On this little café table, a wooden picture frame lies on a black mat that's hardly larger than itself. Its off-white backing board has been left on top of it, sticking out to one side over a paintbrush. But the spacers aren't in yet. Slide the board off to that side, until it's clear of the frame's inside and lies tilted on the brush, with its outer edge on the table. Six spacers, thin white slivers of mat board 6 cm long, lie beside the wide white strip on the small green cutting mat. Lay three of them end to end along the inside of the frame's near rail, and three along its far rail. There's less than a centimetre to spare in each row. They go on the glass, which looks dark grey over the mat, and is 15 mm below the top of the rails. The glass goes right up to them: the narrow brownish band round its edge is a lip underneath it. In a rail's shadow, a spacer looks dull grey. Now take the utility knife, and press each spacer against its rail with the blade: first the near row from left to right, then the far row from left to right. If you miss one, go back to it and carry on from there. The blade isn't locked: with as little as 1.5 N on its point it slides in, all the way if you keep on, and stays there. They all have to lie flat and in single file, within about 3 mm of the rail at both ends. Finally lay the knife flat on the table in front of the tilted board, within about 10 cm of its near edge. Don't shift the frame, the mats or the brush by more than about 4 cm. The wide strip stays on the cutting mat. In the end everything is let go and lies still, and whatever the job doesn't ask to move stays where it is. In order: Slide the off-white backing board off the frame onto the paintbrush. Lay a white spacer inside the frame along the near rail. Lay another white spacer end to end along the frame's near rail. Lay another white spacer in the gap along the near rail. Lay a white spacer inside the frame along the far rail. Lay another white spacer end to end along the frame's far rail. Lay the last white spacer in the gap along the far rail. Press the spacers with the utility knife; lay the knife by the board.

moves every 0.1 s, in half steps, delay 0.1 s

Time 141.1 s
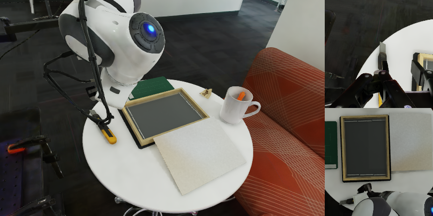C542 R462603372461577550579501561041e414462315

R485560488514498507500
R496570498508500504500
R508572502
R518566502
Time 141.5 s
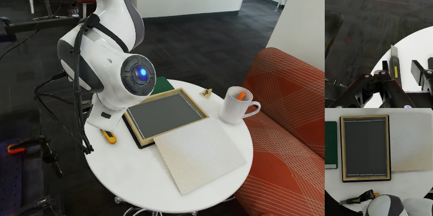C542 R455613369456570556579500562041e421466317

R526554507
R530544509
R531534511
R531524511
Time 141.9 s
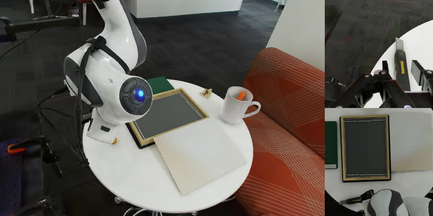C542 R454621369456570556579501562041e427470319

R530518509
R530514509
R529514507
R529514507
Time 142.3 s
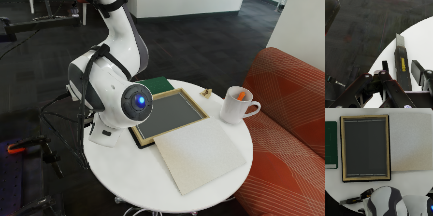C542 R455625369456570556579501562041e431473321

R527516508
R527510508
R529506507
R529500507
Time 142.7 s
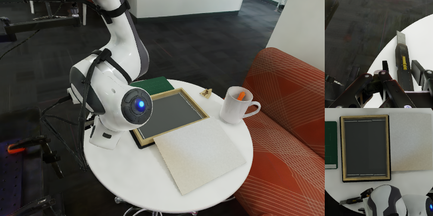C542 R454627369455570556578501562041e432474322

R529496507
R528494506
R528494506
R523496506
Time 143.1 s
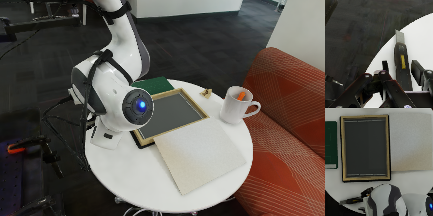C542 R456627370456570556579500562041e433474322

R514498503
R506500501
hold
hold
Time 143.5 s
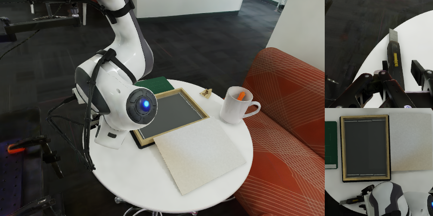C542 R458627370457570557579499561041e433474321

hold
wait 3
R499508498
R497516499
R497524499
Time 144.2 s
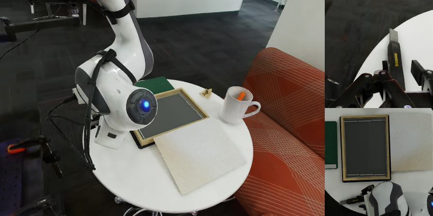C542 R458627370457570557579499561041e433475322

R498528501
R499526503
R502522503
R504518502
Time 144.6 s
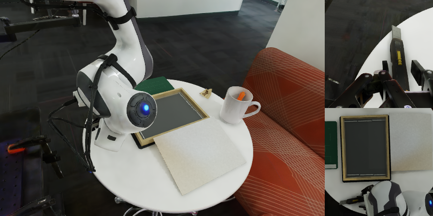C542 R457631370456571555579501561041e435477323

R504516502
R504514502
R504514502
R504514502
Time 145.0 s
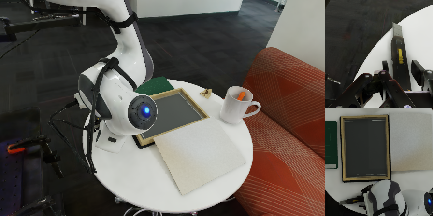C542 R457633370455571555579502561041e437478323

R505512504
R505508504
R505506504
R504504502504498495500
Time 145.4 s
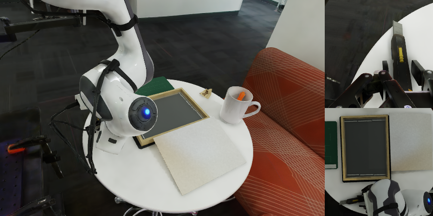C542 R457634370455571555579502561041e437479323

R504504502504498495500
R504504502
R503504501
hold
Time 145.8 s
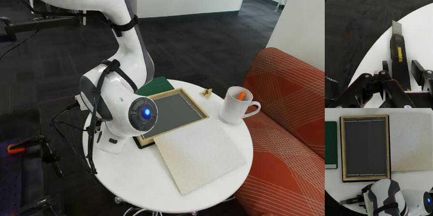C542 R457634370456571555579500562041e438479324

hold
hold
hold
hold
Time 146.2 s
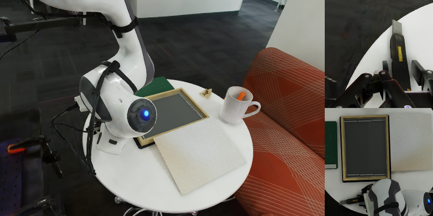C542 R457634370456571556578500562041e438479324

hold
R500498500500500500460
R500498500500500500460
R500498500500500500463
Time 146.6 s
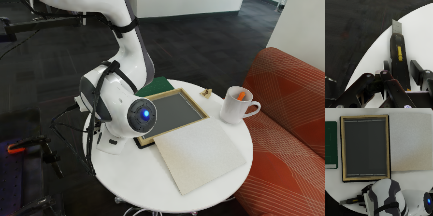C542 R458634370456571556578500562028e438479324

R500498500500500500472
R500498500500500500475
R500498500500500500475
R500498500500500500475
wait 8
R500482500
R500464500
R506444501493504497490
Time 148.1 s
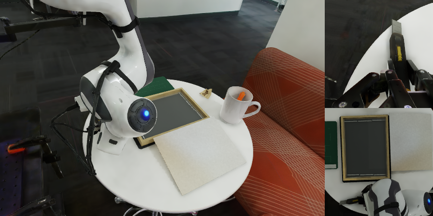C542 R458634370457571556578499562025e437478323

R507424500488506493490
R512406500474514486490
R515396497462518479490
R517394501456520476490
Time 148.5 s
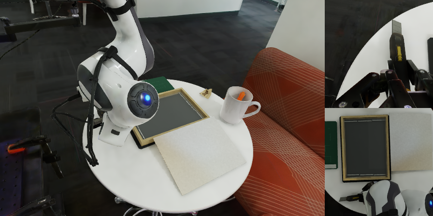C542 R463626371463575554581498558025e431473322

R520394501455522475490
R530412502452522474490
R542430499453524476490
R558456500451526477490
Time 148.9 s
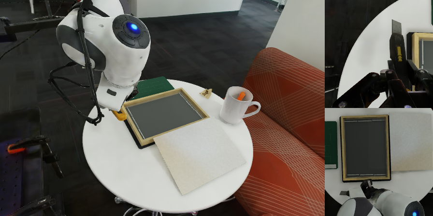C542 R471611373481591536587499549025e415464320

R567476504455526479490
R553492504467520486490
R554502510470518486490
R556512509471518488490
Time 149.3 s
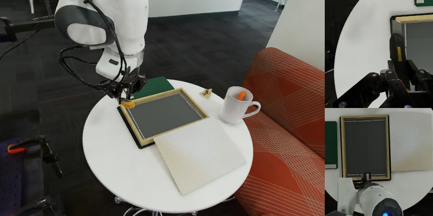C542 R479607374492598519591499541025e411462321

R557518510471516488490
R547520513476512492490
R533528510480510494490
R520534506483508497490
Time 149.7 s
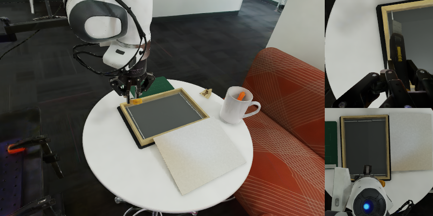C542 R485608375499600508594498535025e413464324

R513534501483508497490
R510532501486506497490
R510524501488504496490
R509522503491504497490
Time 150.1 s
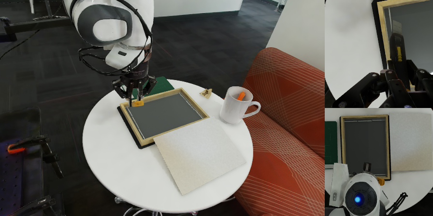C542 R486612375499600503595500533025e415466327

R509522503493502497490
R508524502494502499490
R508522502
R508516502
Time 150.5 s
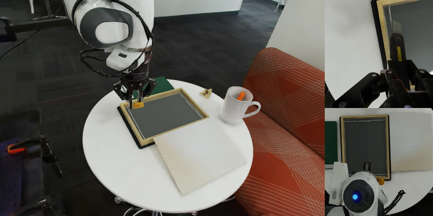C542 R486614375499600502595500532025e416467329

R509512503
R508510504
R507508503
R507508503
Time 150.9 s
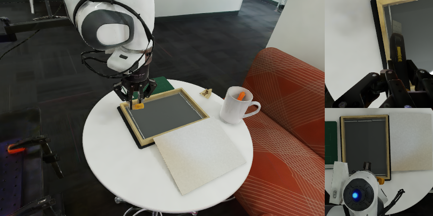C542 R486614375499600502595501532025e417468329

R507508503
R504506502
R503504501
hold
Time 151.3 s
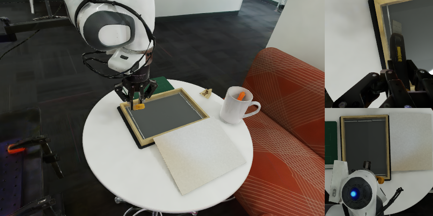C542 R487615375500600500595500531025e417468330

hold
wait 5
R497500499502502499490
R496502498502504499490
R493502497
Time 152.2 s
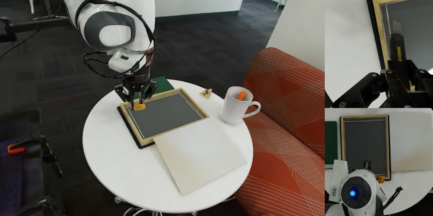C542 R488616375500600500595500531025e417468331

R492504496500506500490
R489506495500506500490
R489506495500506500490
R489506495
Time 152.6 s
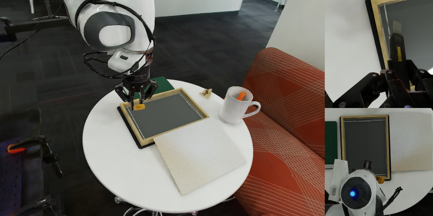C542 R488616375500600500596500529025e417468331

R491506494
R492506496
R494504494
R493504497
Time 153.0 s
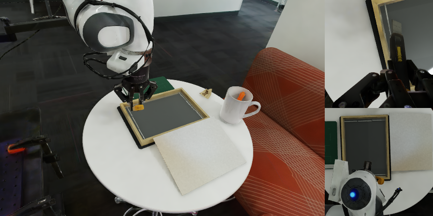C542 R487616375501600500596499528025e417468331

R496502498
hold
hold
hold
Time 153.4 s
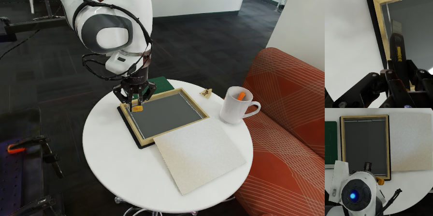C542 R486617374501600500596499527025e417468331

hold
R498498501500494500490
R498500501500488500490
R498500501500480500490
R500500500500474500490
R501500497500470500490
R501500497500468500490
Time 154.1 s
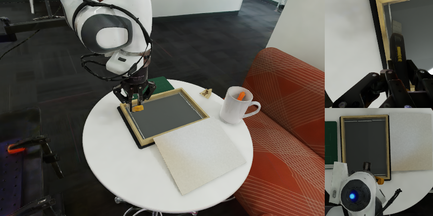C542 R486617375501600500594499533025e417468331

R501500497500466500490
R499500498501466502490
R501500497501474502490
R501500494501482502490
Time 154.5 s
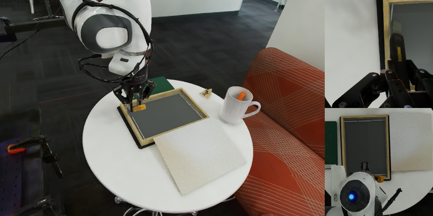C542 R486617375501600500589499546025e417468331

R501500494501488502490
R501500497500490500490
R501500497500492500490
R501500497500492500490
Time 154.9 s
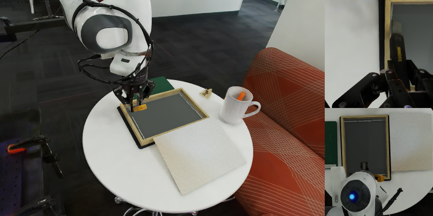C542 R486617375501600500588499548025e418468331

R499500496501494502490
R499500496
R499500496
hold
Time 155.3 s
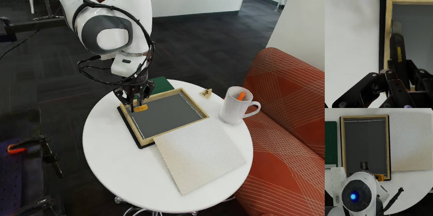C542 R487617374501600501586499551025e418468330

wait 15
R497498499498498501490
R497498499498494501490
R497498499498494501490
hold
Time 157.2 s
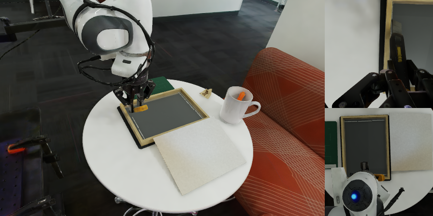C542 R487617374501600501586499552025e418468330

hold
hold
hold
hold
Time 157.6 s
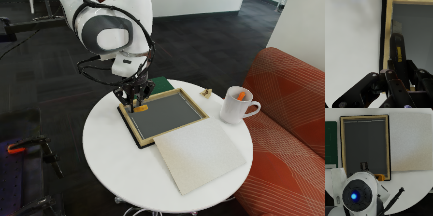C542 R486617374500600500585500553025e418468330

hold
hold
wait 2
R501492502502510499490
R501482502502520499490
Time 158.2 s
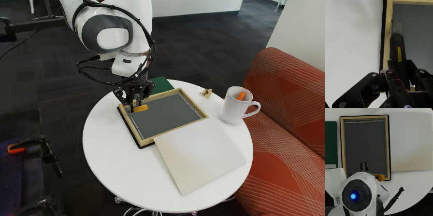C542 R486617374500600500585500553025e418468330

R506478491500528500490
R512474478502534499490
R521482460501536497490
R524490449501534497490
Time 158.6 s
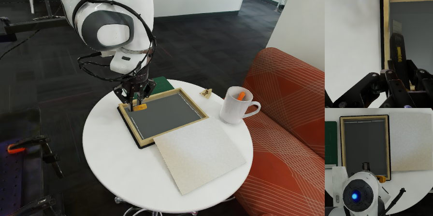C542 R487614372500600500589500545025e417467328

R523498447502530499490
R520500454502526499490
R515500468502522499490
R512500475503520498490
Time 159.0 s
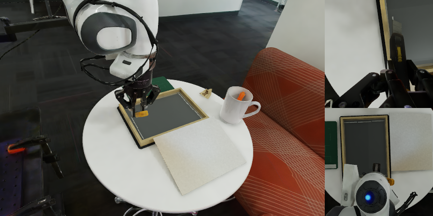C542 R490614364500600499594501535025e417466326

R511500481503520498490
R513500480503520498490
R514502481503518498490
R515502483505518497490
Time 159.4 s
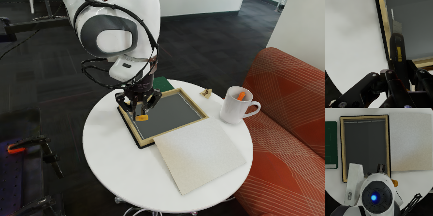C542 R491614362500600498595501531025e417466326

R513506487505516497490
R512510492505514497490
R512510497505512497490
R513508498505510497490
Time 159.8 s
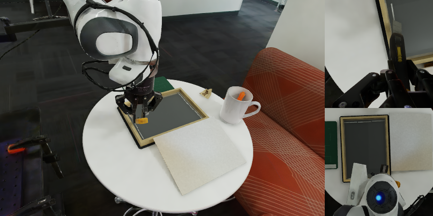C542 R491615359499600498596502528025e417466325

R514508500504510495490
R514508500504508495490
R514508500504508495490
R514508500504508495490
R513508501502508496490
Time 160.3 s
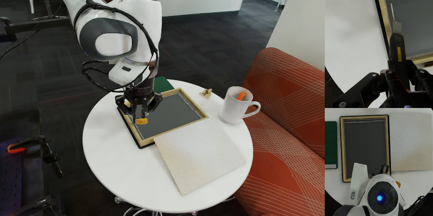C542 R491615359499600499597501526025e418466325

R510508501502506496490
R508508502
R504506502
R501504502
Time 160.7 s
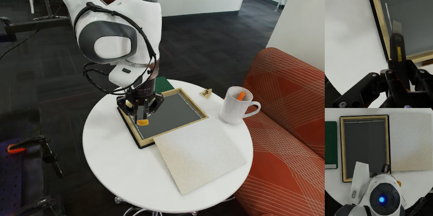C542 R492615359501600500597499524025e418467326

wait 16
R499502498
R499504498499502503490
R497506499
R497508499499504503490
R496508498
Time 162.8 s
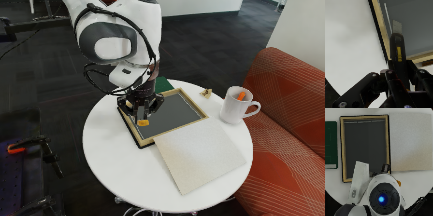C542 R492616360501600500597499523025e418467326

R496508498
R498508497
R499508498
R499508498
R499506498
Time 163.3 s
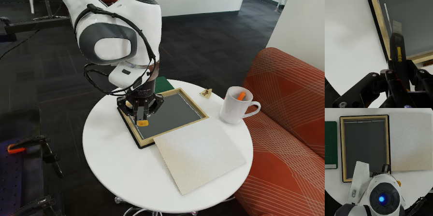C542 R492616359501600500598499522025e419467326

hold
hold
hold
hold
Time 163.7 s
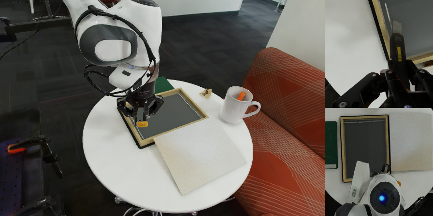C542 R492617359500600500598500522025e419467326

hold
hold
hold
R499500498500492500490
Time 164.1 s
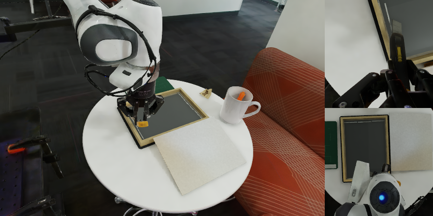C542 R492617359500600500598500522025e419467327

R499500498500486500490
R499500498500478500490
R501500497500472500490
R501500494499470498490
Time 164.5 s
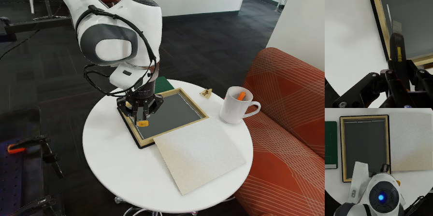C542 R492617360500600500596500528025e419467326

R503500493499470498490
R503500493499468498490
R504500492499468498490
R504500492499474498490
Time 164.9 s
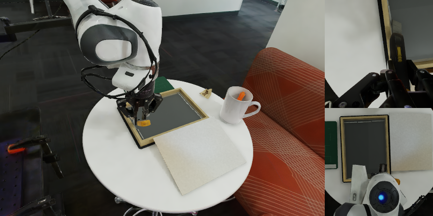C542 R491617360499600501592500539025e419468326

R504500492498482497490
R504500492498488497490
R504500492498490497490
R504500492498490497490
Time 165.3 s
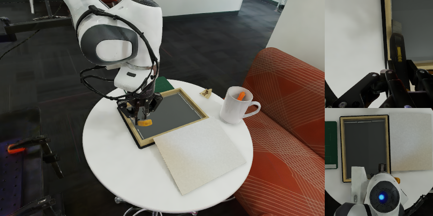C542 R492617360499600501591500542025e420468326

R504500492498490497490
R502500492499492498490
R500500493
R501500494
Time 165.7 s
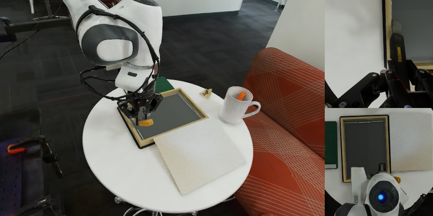C542 R492617360500600500589500546025e420468326

R498502497
hold
hold
hold
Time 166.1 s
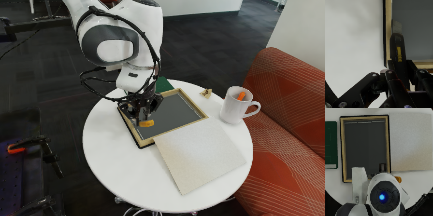C542 R492617359500600500589500546025e420468326

hold
hold
hold
hold
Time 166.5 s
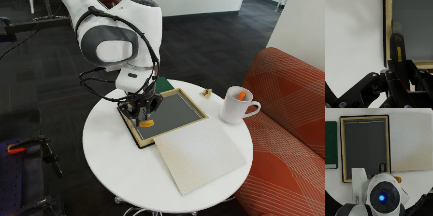C542 R492617359500600500589500547025e420467326

hold
R497490499500512500490
R497482499500522500490
R502476489500528500490
R510470479500530500490
R521472460500530500490
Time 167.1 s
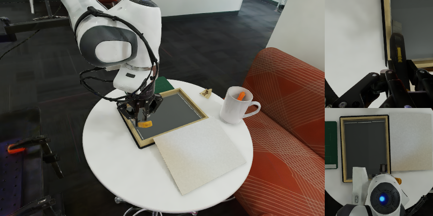C542 R493617358501600500592499539025e420467325

R525476450500528500490
R522480450501524502490
R519482456501522502490
R512482475501518502490
